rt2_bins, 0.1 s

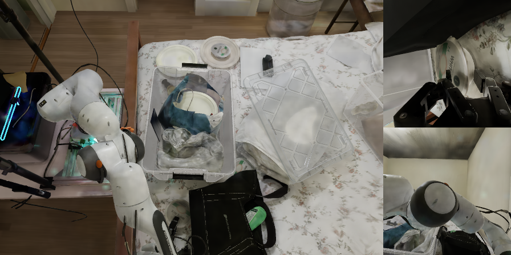R 370 -435 34, 27 79 -56, -18 -53 -83, 42. Camera 442 -548 1196, 1 45 -89, 100 -4 0

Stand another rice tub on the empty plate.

0 129 128 128 129 128 128 133
